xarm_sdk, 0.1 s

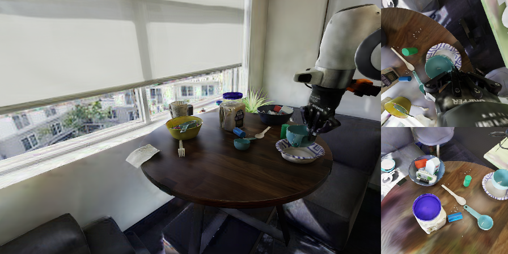R 429 1 95, 12 -8 -99, -82 55 -14, 4. Camera 295 642 374, 68 -63 -37, -70 -71 -7
arm.set_servo_cartesian([428.9, 0.6, 95.4, -171.7, 0.1, -123.7])
arm.set_gripper_position(41)

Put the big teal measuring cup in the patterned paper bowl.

arm.set_servo_cartesian([426.9, 0.3, 74.3, -171.7, 0.0, -123.7])
arm.set_gripper_position(0)
